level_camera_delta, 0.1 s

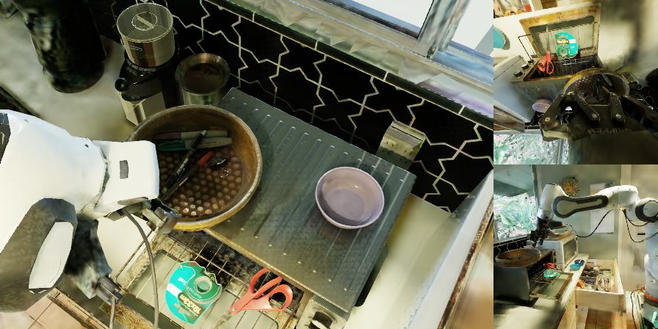R -132 621 318, 26 91 31, -75 0 66, 60. Camera 987, 1 85 53, 100 -1 0

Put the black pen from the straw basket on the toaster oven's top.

R515496558505500495499
